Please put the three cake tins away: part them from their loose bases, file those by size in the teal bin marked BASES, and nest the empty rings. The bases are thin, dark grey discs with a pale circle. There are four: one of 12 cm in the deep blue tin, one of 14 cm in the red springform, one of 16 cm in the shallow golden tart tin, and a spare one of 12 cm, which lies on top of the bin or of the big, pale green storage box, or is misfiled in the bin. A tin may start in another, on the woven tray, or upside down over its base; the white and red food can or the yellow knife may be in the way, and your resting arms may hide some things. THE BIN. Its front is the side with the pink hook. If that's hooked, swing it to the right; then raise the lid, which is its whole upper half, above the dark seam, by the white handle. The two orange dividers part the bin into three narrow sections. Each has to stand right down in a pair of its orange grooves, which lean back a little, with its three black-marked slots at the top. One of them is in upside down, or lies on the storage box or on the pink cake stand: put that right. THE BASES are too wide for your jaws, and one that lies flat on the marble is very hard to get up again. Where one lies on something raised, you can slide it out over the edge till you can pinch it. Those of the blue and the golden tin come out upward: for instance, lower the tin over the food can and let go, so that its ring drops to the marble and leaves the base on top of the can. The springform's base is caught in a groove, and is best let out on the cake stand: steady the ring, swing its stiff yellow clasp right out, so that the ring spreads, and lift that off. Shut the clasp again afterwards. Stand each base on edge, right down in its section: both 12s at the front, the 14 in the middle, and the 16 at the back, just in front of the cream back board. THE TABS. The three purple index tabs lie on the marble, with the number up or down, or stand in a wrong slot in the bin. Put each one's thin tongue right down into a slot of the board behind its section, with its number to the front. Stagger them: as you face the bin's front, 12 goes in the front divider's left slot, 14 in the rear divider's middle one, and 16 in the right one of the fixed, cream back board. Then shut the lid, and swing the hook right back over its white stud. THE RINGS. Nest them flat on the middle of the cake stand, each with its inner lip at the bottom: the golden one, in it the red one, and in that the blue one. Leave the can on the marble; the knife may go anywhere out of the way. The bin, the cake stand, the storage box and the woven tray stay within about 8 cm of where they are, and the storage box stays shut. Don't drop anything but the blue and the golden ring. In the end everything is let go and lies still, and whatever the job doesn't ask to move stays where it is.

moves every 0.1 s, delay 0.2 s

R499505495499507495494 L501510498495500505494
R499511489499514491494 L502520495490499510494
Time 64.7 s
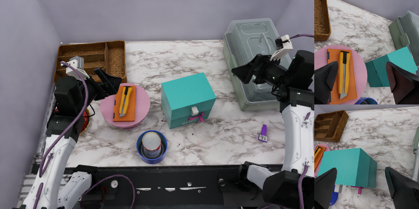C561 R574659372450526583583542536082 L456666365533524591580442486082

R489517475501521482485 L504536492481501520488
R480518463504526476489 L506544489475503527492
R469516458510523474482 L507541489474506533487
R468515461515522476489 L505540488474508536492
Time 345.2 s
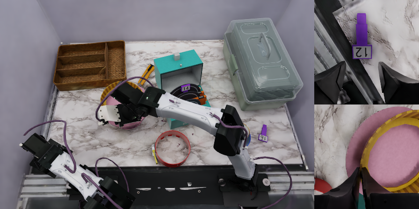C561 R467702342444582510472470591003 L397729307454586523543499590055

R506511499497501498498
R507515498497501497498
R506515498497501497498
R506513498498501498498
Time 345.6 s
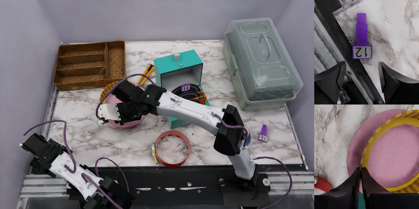C561 R467701342443582508472472592003 L397729307454586523543499590055

R504510499
R504510499
R504507500
R503506500
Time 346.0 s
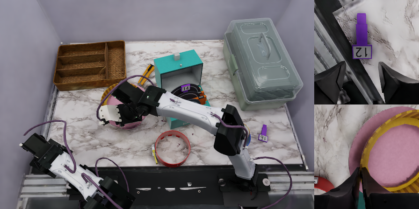C561 R468703342444583507471473592003 L397729307454586523543499590055

R503505500
R502503500
hold
hold
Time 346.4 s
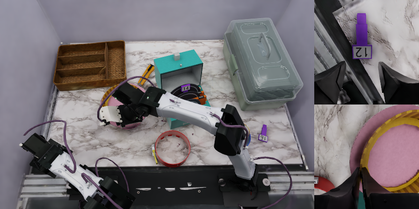C561 R468704341445583507471474592003 L397729307454586523543499590055

hold
hold
hold
R500501500500500499514
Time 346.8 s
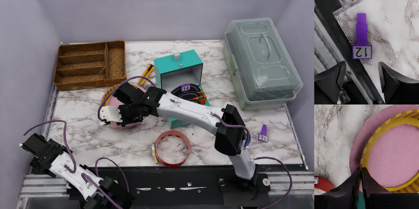C561 R468704342444583507472474592003 L397729307454586523543499590055

R500501500500500499514
R500500500500500499512
hold
hold
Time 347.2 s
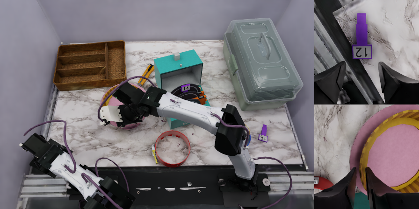C561 R468704342444583507472474592015 L397729307454586523543499590055

hold
hold
hold
R501503499
R502505499
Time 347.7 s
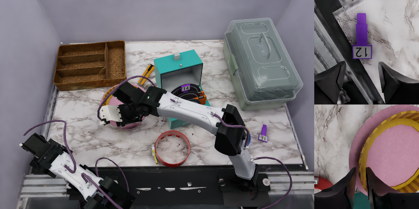C561 R468704342444582507472473592016 L397729307454586523543499590055

R502505499
R502505499
R501504499
R501504500
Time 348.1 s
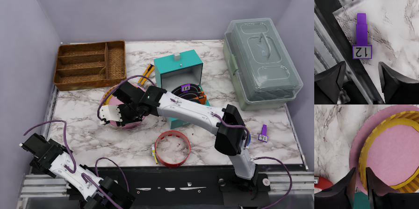C561 R468703342444583507472474592016 L397729307454586523543499590055

R500504500
R500504500
R500504500
R500503500
R501503501
R500503501
R501503501
R500503500
R500503500
R504491498
R509478496
R513467493499499499500
R515457491
R516454490499496500500
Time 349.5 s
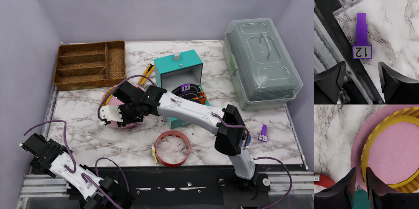C561 R470702341446584506472475593016 L397729307454586523543499590055

R518456488499493499500
R520467486498488499500
R521482483496483498500
R530506478492474496507
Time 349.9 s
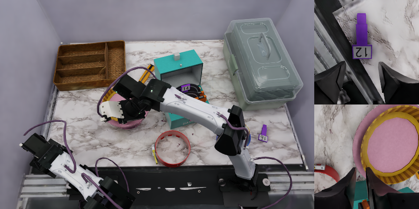C561 R472693340447585505470476592016 L397729307454586523543499590055

R536517476489466497507
R541526474484460500510
R541526474480457506505
R538525475478461512506
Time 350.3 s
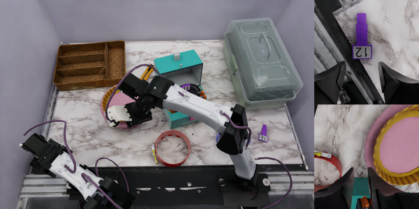C561 R480697336454588489451485586023 L397729307454586523543499590055

R536526475478466517500
R528526477481475518500
R519523480484483518500
R507514485489489515500
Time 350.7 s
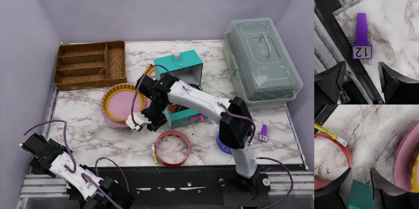C561 R493712334461582458428501569029 L397729307454586523543499590055

R500509489493494512500
R496501492496496510500
R496499491496497507500
R497495492496498506500
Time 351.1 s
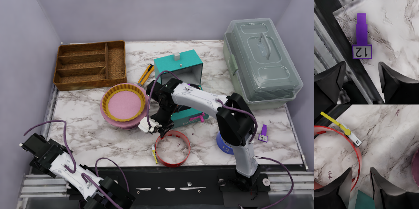C561 R498721331460575447421502562029 L397729307454586523543499590055

R497493493496499506500
R498493492495499505500
R499493492495499504500
R500493493496499504500
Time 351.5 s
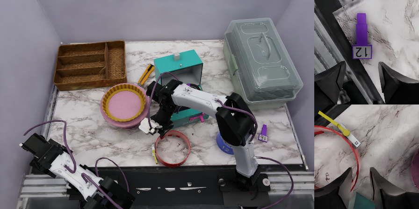C561 R498722331459574447421500561029 L397729307454586523543499590055

R501494494497499502500
R502496496
R502495497
R502496498
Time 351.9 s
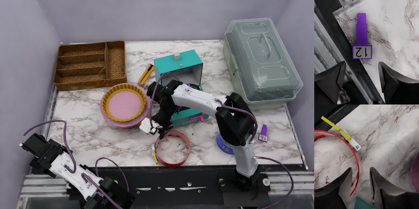C561 R497721329457571444420499560029 L397729307454586523543499590055

R502496499
R501497500
R500497501
R500498501
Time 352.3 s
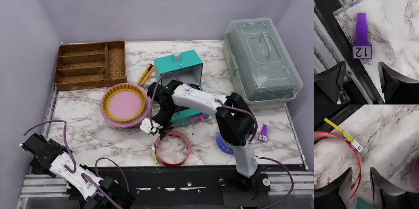C561 R498721329457570443420500560029 L397729307454586523543499590055

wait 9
R499506504501501501500
R498511506
R498516506
R499521505
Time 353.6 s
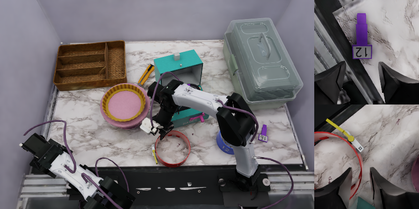C561 R498720329457570443420500560029 L397729307454586523543499590055

R501525502
R503527499
R502524499
R501520500
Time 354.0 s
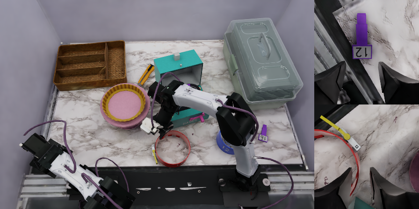C561 R497722330455570444421498561029 L397729307454586523543499590055

R500516501
R501515501
R502515500
R502515500498500497500
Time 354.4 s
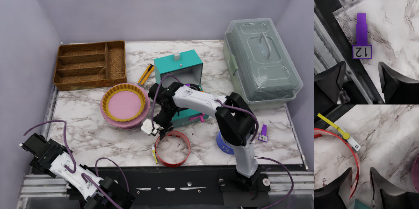C561 R497724330455570445421497561029 L397729307454586523543499590055

R502514499498500497500
R502512499498500497500
R502508500
R501503500
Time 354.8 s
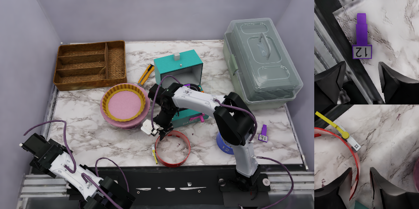C561 R497726330456570444421498561029 L397729307454586523543499590055

hold
hold
hold
R500500500500500500470
R500500500500500500470
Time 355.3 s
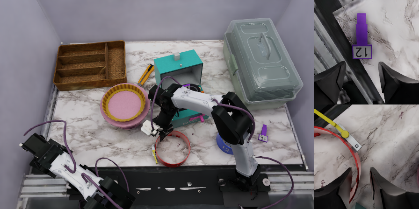C561 R498727330456570443421500561029 L397729307454586523543499590055

R500500500500500500481
hold
hold
hold
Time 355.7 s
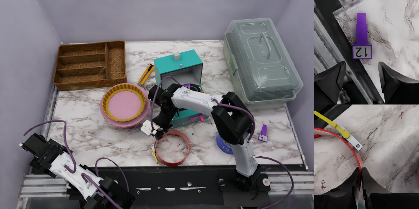C561 R498727330456570443421500561003 L397729307454586523543499590055

R500486500
R501473501
R502462501500501498497
R503452500501503496497
R502448494503506491497
R502447486504509486497
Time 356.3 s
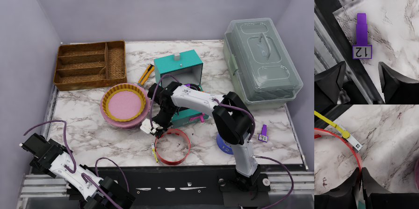C561 R497724331457571444421500561003 L397729307454586523543499590055

R498445478507512483497
R493444469509514482497
R496444474510520482497
R500443485511527483497
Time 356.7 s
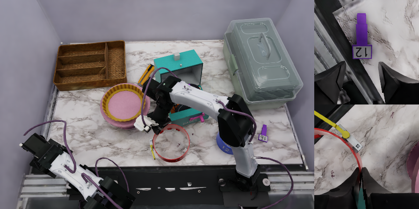C561 R496714330462578450424505565003 L397729307454586523543499590055

R504440502513538485497
R506436512515546488497
R506435517516552493497
R506435517515554498497
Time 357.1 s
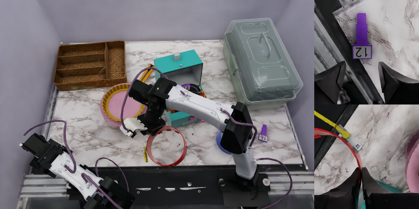C561 R492702326467588467440508580003 L397729307454586523543499590055

R504438519514555503497
R503440522513556508497
R498444528512556513497
R495447530512556517497
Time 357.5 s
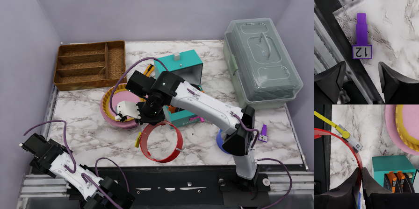C561 R493689332465594496482498598003 L397729307454586523543499590055

R489450535512555522497
R484453541512554526497
R480457547513554530497
R476458552513553533497
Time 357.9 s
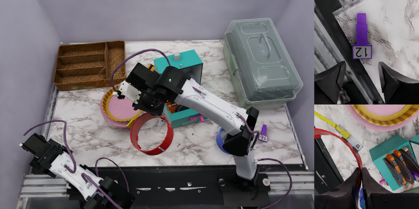C561 R492682340465591521530489595003 L397729307454586523543499590055

R474461557513549535497
R473465560513546535497
R470479565511533527497
R468493568508521519497
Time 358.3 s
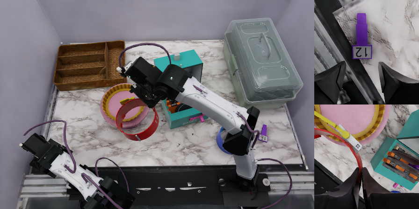C561 R488677351463581545569491572003 L397729307454586523543499590055

R466506565507512513497
R469511559506508510497
R477506538507505510497
R479495525508503512497
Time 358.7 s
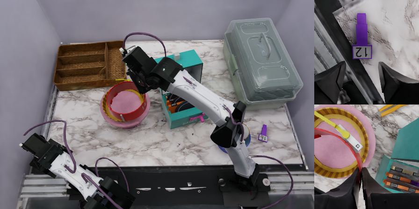C561 R482683369466576555583496556003 L397729307454586523543499590055

R485492512508502511497
R490493507507501510497
R492481506507501511497
R493469506508501511497
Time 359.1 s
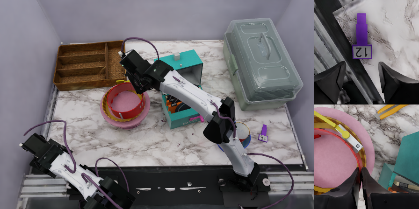C561 R479696375470578554584495554003 L397729307454586523543499590055

R492466506508501511497
R492466506507501510497
R493466506507501510497
R493466506507501510497
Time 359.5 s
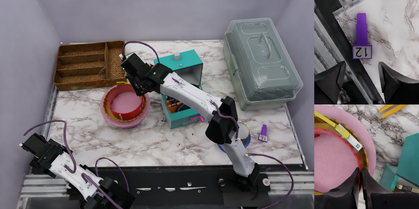C561 R479698375469578555584496554003 L397729307454586523543499590055

R493467505507501510497
R494469505506501509497
R496477503505501506497
R498491502502501503497
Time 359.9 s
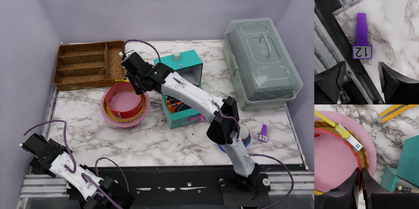C561 R478693376466574557584498554003 L397729307454586523543499590055

R499503502
R499508501
R500508500
R500508500
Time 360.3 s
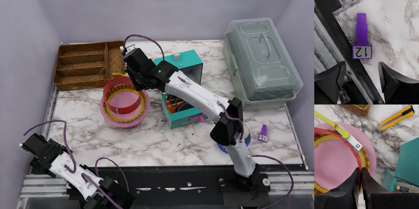C561 R477687376462570560585500553003 L397729307454586523543499590055

R500508500
R500507501
R500507501
R500507501
R500507500
R500507500
R500505500
R500504500
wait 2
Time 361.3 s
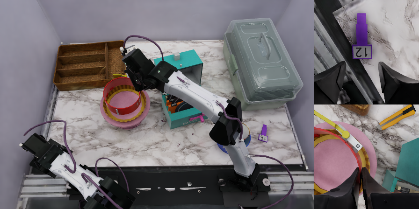C561 R477689377462571560585500553003 L397729307454586523543499590055

hold
hold
R501498500
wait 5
R499499502501500501497
R498500504503501502497
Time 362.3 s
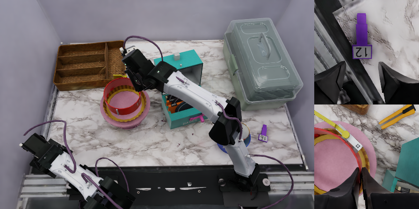C561 R477689377463571560585500553003 L397729307454586523543499590055

R498503503503501501497
R498507503503501501497
R499505501
R499501502
R498499502503500503497
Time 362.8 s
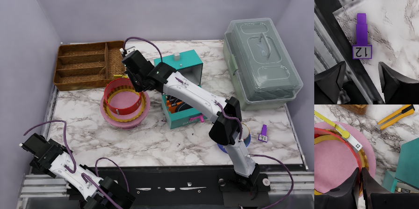C561 R477692377464571561585499552003 L397729307454586523543499590055

R497500503503500504497
R498505502503500503497
R499505501503500503497
R498502501503499504497
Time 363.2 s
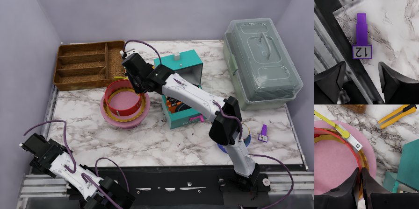C561 R477695378465572560586498552003 L397729307454586523543499590055

R499499501503500504497
R501500500503499503497
R501504498502499502497
R501504499
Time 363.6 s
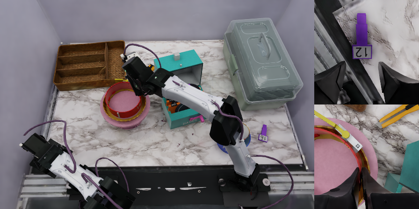C561 R477699378465571561586498552003 L397729307454586523543499590055

R501504499
R501505499
R501505498
R501504498
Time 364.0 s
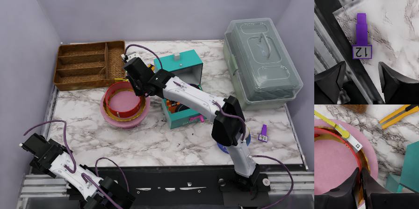C561 R477698378464570562586499551003 L397729307454586523543499590055

R501505498
R502504499
R502505499
R502505499
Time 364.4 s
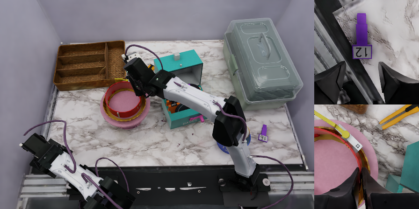C561 R477698378463569562586500551003 L397729307454586523543499590055

R501505499
R501505498
R501505498
R501505499
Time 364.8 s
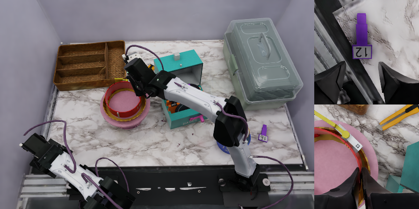C561 R477698378462568563586500551003 L397729307454586523543499590055

R502505499499500498514
R502505499499500498513
R501505499499499498512
R501502500
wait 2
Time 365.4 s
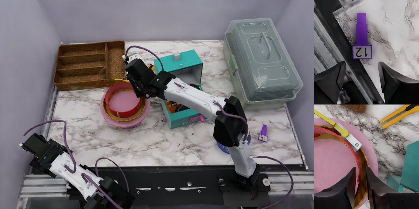C561 R477699378463569562586499552015 L397729307454586523543499590055

hold
R498498500
R498497500
R498496500
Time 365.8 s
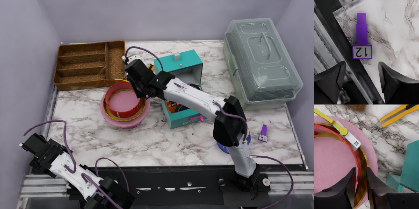C561 R478700377464570562585498552015 L397729307454586523543499590055

R498495501
R498495501
R498495501
R498495500
R498496500
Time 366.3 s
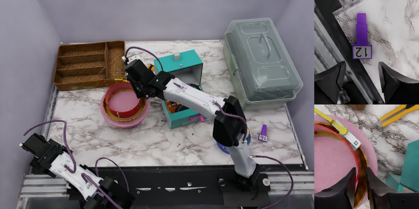C561 R478700377464570561585498552015 L397729307454586523543499590055

R499498500
hold
hold
hold
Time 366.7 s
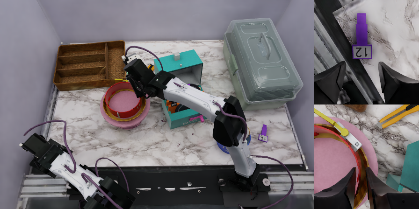C561 R477700377463570562585499552015 L397729307454586523543499590055

R502486496
R505474493
R508464489
R511459486500501500500
R515463483499502499500
R517464480499504499500
R523469480500507501500
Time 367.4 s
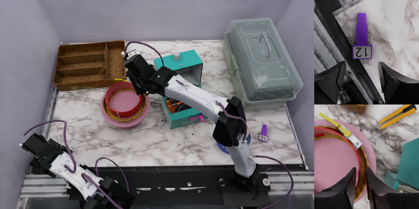C561 R478693377463570561585499552015 L397729307454586523543499590055

R529472482501511502500
R547486481501518502500
R562501479500525501500
R574514476500531500506
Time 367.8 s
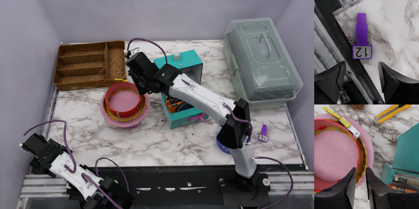C561 R483687372465571562587499550015 L397729307454586523543499590055

R576516478502535501506
R576515480505537502507
R577514480508538502500
R578513480511538502505
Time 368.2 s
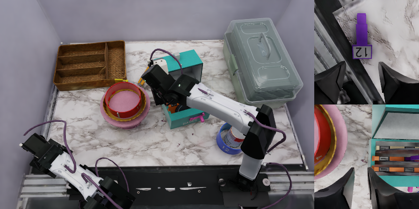C561 R504693362484575564596496529021 L397729307454586523543499590055

R579513479513537501500
R581513478516535500505
R583514476517534498500
R585513476517531497500
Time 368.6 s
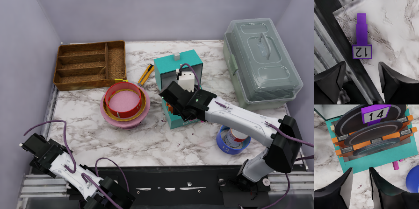C561 R526699355505571570600496497027 L397729307454586523543499590055

R587511478517530496500
R581512481516526496500
R576512485515523496500
R560516490512519496500
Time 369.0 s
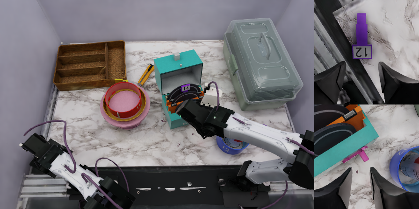C561 R547704346523563574596499471029 L397729307454586523543499590055

R547520494510515495500
R532522496507510494500
R523524497505507493500
R517515500504505495500
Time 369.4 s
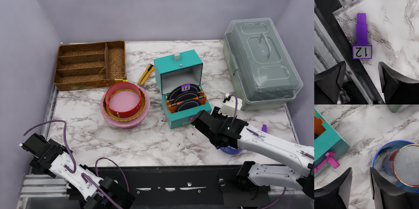C561 R561708342534557575591502458029 L397729307454586523543499590055

R513506502505505496500
R512502503505504496500
R512501501504504495500
R513502501504504495500
